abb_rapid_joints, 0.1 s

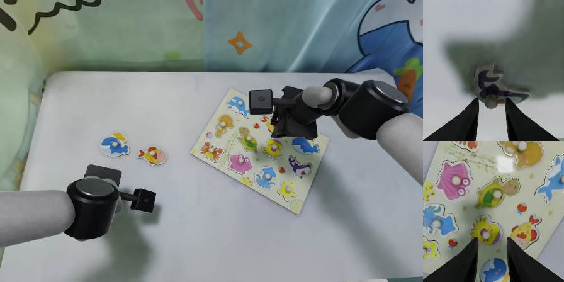R joints -42 56 -47 -97 -2 26 -67, 482 -235 97, 3 26 -97, 100 -9 1, 28. L joints -73 25 -107 -96 16 58 -36, 357 164 18, 5 33 -94, -99 17 0, 27. Camera 251 -48 607, 37 -7 -93, -5 -100 6
T_ROB_R: MoveAbsJ [-42.2,55.8,-46.9,-97.4,-1.6,25.6,-66.8], vmax, fine, tool0;
T_ROB_R: g_MoveTo 28.1;
T_ROB_L: MoveAbsJ [-72.9,25.5,-107.4,-95.6,15.7,58.1,-36.2], vmax, fine, tool0;
T_ROB_L: g_MoveTo 27.0;

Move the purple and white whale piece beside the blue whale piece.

T_ROB_R: g_MoveTo 28.4;
T_ROB_L: MoveAbsJ [-72.7,25.1,-107.0,-95.5,15.5,58.1,-36.1], vmax, fine, tool0;
T_ROB_L: g_MoveTo 27.6;
